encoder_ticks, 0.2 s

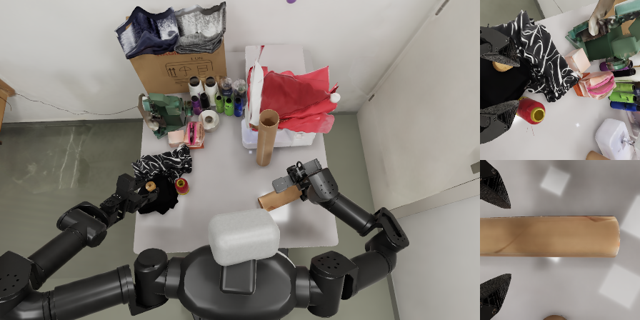R joints -40 -56 55 -123 32 29 93, 377 -222 89, 1 0 -100, 88 47 1, 92. L joints 133 58 98 -139 79 8 -1, 321 377 168, 61 -28 -74, -42 -91 0, 52. Camera 42 -3 1337, 33 2 -94, 7 -100 0
1596,1416,2679,651,2414,2378,3108,92,3561,2705,3165,471,2948,2142,2031,52

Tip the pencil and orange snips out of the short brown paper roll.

1644,1438,2717,724,2439,2348,3025,92,3561,2705,3165,471,2948,2142,2031,53
